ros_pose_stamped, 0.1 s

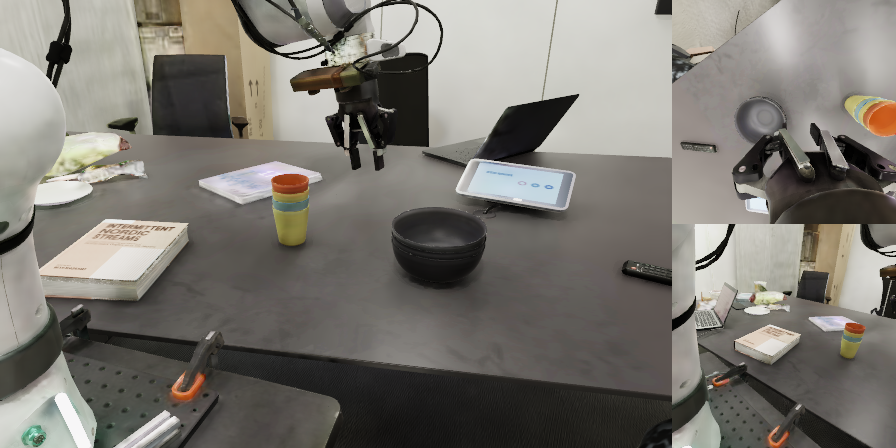R 595 -178 205, -1 -18 -98, 28 94 -17, 47. Camera -239 -417 459, 86 31 -40, 34 -94 0
pose: {position: {x: 0.5947, y: -0.1778, z: 0.2053}, orientation: {x: 0.142, y: 0.986, z: -0.088, w: 0.009}}
gripper: {position: 0.0468}

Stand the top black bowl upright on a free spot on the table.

pose: {position: {x: 0.6408, y: -0.2176, z: 0.1615}, orientation: {x: 0.169, y: 0.978, z: -0.116, w: 0.025}}
gripper: {position: 0.0466}
